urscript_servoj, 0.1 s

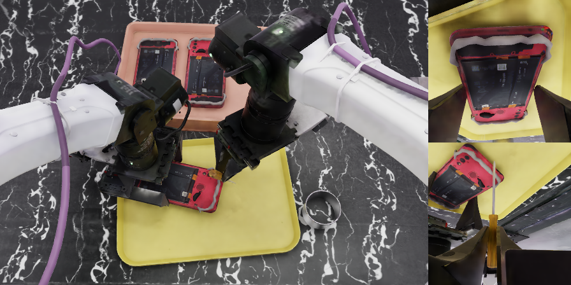R joints 40 107 93 -76 -11 95, 230 -27 133, -12 14 -98, -82 -57 2, 10. L joints -37 106 68 -52 -1 -115, 256 77 23, 2 1 -100, 98 -21 2, 81. Camera -6 -7 710, 44 0 -90, 1 -100 0
servoj([0.6948, 1.8684, 1.6267, -1.3260, -0.1854, 1.6638]) # right
rq_move(225) # right
servoj([-0.6436, 1.8464, 1.1937, -0.9065, -0.0113, -2.0001]) # left
rq_move(26) # left

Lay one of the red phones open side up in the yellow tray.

servoj([0.7300, 1.9052, 1.6678, -1.3165, -0.1839, 1.7116]) # right
rq_move(255) # right
servoj([-0.6227, 1.8445, 1.1605, -0.8541, 0.0772, -2.0416]) # left
rq_move(79) # left
